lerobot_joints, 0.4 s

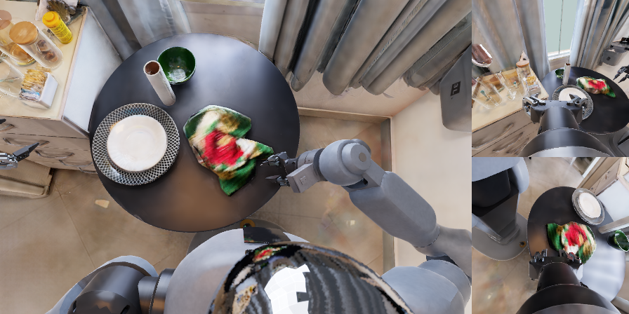R joints -42 45 -9 131 -26 -21 -79, 286 -32 71, 8 47 -88, 80 50 34, 41. L joints 123 -38 -110 -94 -40 23 75, 307 568 261, 72 -40 -58, -50 -87 -3, 103. Camera 116 45 905, 24 2 -97, 7 -100 0
{"right_j1.pos": -41.5, "right_j2.pos": 45.1, "right_j3.pos": -8.6, "right_j4.pos": 130.6, "right_j5.pos": -26.1, "right_j6.pos": -20.5, "right_j7.pos": -79.1, "right_grip.pos": 39, "left_j1.pos": 122.6, "left_j2.pos": -38.1, "left_j3.pos": -110.2, "left_j4.pos": -93.5, "left_j5.pos": -39.8, "left_j6.pos": 23.1, "left_j7.pos": 74.8, "left_grip.pos": 100}

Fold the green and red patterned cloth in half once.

{"right_j1.pos": -31.8, "right_j2.pos": 47.3, "right_j3.pos": -21.6, "right_j4.pos": 130.5, "right_j5.pos": -28.9, "right_j6.pos": -23.4, "right_j7.pos": -81.2, "right_grip.pos": 39, "left_j1.pos": 122.6, "left_j2.pos": -38.1, "left_j3.pos": -110.2, "left_j4.pos": -93.5, "left_j5.pos": -39.8, "left_j6.pos": 23.1, "left_j7.pos": 74.8, "left_grip.pos": 100}
